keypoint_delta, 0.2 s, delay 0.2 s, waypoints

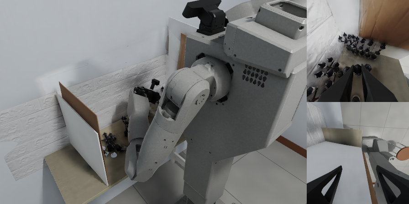R 338 556 1195, -2 100 -1, 64 0 -77, 89. L 28 796 1215, 54 53 65, 76 2 -65, 20. Camera 965, 0 56 83, 100 0 0

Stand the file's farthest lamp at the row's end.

R500500501503499496497500503 L493503476499511485520512474
